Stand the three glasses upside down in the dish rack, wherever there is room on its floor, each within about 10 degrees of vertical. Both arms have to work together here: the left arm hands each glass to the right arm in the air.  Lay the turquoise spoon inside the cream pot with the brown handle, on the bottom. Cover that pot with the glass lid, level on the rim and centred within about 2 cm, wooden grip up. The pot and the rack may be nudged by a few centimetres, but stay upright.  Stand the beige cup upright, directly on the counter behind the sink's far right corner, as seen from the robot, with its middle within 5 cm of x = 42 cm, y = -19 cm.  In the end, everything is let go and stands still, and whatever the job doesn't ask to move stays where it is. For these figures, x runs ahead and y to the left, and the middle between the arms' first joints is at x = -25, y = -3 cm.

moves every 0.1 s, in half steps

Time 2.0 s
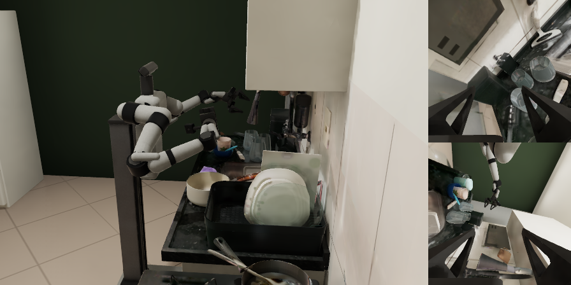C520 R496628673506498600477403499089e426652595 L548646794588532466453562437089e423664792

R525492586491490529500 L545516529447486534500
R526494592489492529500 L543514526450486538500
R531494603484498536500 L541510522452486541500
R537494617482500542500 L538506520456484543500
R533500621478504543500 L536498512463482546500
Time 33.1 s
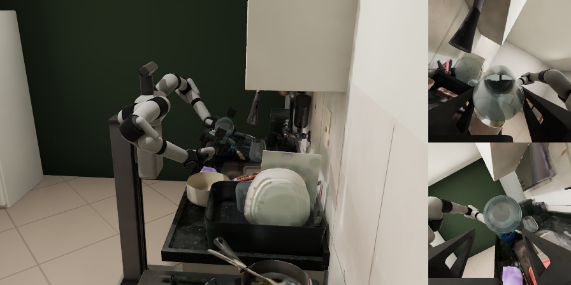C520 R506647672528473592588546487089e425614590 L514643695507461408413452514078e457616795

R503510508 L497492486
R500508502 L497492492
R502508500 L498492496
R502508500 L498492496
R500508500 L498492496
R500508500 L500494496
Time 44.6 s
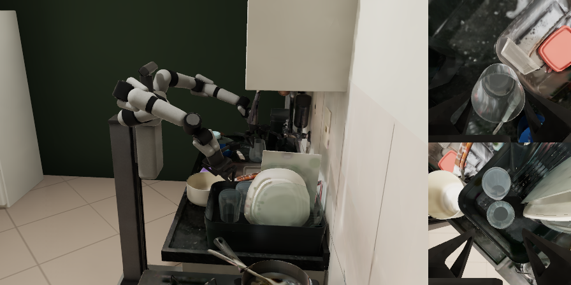C520 R510661578532590529563504422089e419582598 L562694754521594474422500437081e475610781

R499492530515498494500 L500442498
R501486546523494493500 L502412496498500498490
R500484556529494491500 L502398496496500498490
R498484575539492488500 L484398480480502498490
R495482589547492487500 L468400465464504498490
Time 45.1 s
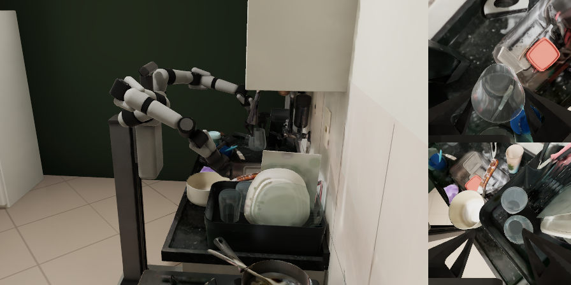C520 R508658593536576554566520428089e416581599 L560675751521591465421494438081e469602784

R497478599553490484500 L447416453447506498490
R497476603554490482500 L438426448437508497490
R497476603555490484500 L432440445433508497490
R495476605555488484500 L428456447434506499490
R495478607554488482500 L424466444432508501490
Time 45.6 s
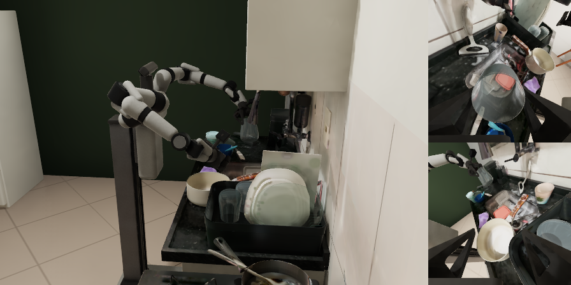C520 R506652619538536585576541449089e415585598 L545657736520557420416468456081e455598794

R495480607555490484500 L423468442432510501490
R496480613555490484500 L425470442432510501490
R494482615555490484500 L427468439432508499490
R493488617551490486500 L426466433432508499490
R494494613547490489500 L426466430430510500490
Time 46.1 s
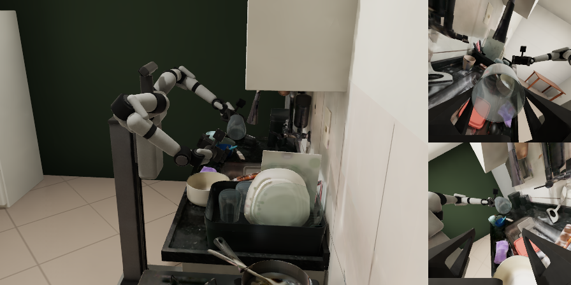C520 R504646647531488594586546478089e418596593 L527649719513500401413453489081e449602797

R501498602533494492500 L430466425434510499490
R506506592524498497500 L435468422440510500490
R506510578510500499500 L447470417454510501490
R507514568 L461476418468506501490
R508514551 L478480428484502502490
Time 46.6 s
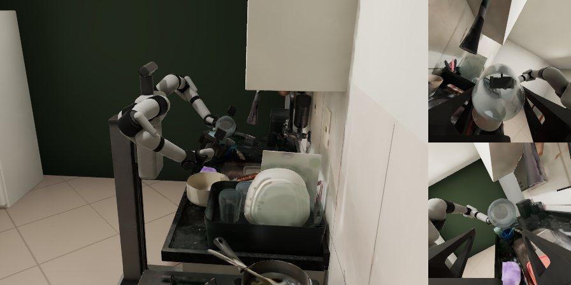C520 R506647667529474592587547486089e423610590 L515644701508463408413453512081e454614797

R504512542 L485484437492502501490
R503510528 L492488459
R502508522 L493490471
R503508512 L494492485
R501506506 L493492491
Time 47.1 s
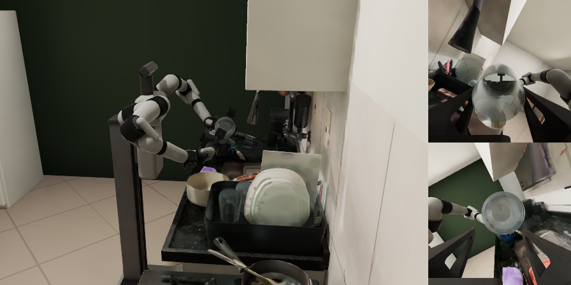C520 R506648672529473592587546486089e425614590 L514643694508461408413453513081e457618795

R500508502 L493492495
R500506502 L493492495
R500506502 L493492495
R502506502 L493492495
R502506502 L498494496
R500504502 L498496498
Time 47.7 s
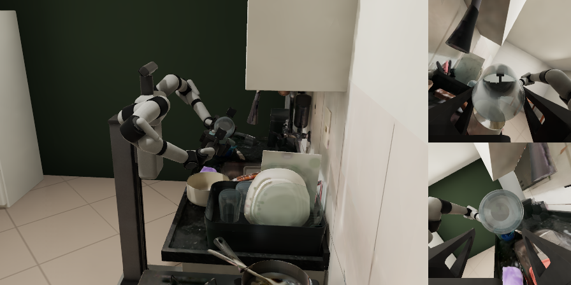C520 R506648673529474592587547486089e425615590 L513643693507460409413453514081e457618795

hold
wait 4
R505500512
R511500525498498500500
R514494541
R517486546
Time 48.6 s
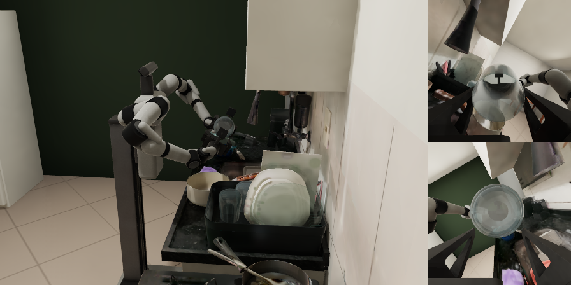C520 R508650678529475592586548485089e427619590 L513642693507460409413453514081e457618795

R512486537
R507484525
R505490512
R502492504
R500494502
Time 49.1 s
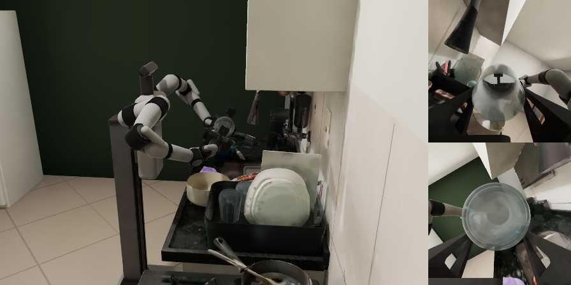C520 R509648683529475592586548486089e429623591 L513642693507460409413453514081e457618795

R500494500
R502494500
R502494500
R500496500
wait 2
R500498500500500498494
R500498500500500498494
